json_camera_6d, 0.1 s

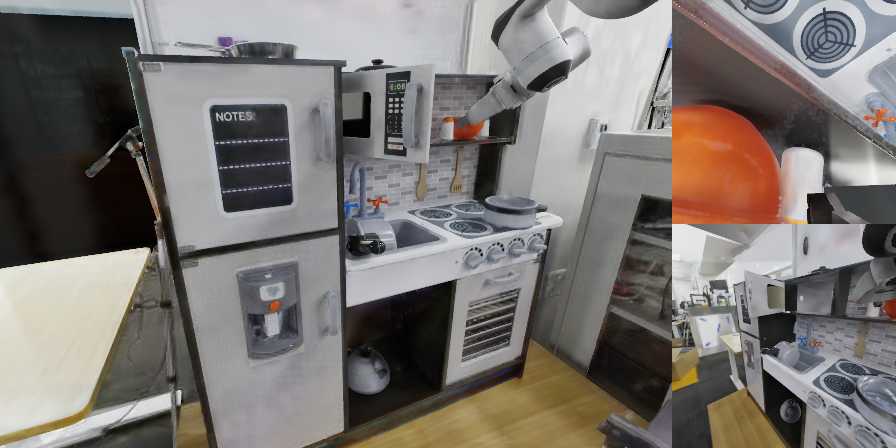R 340 -275 872, -64 40 66, -50 44 -75, 28. Camera 290, -3 -94 -33
{"arm": {"position": [0.340, -0.275, 0.872], "rotation": [0.584, 0.808, 0.081, -0.499, 0.436, -0.749], "gripper": 0.028}}

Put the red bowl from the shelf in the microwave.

{"arm": {"position": [0.339, -0.276, 0.870], "rotation": [0.584, 0.807, 0.084, -0.498, 0.437, -0.749], "gripper": 0.030}}
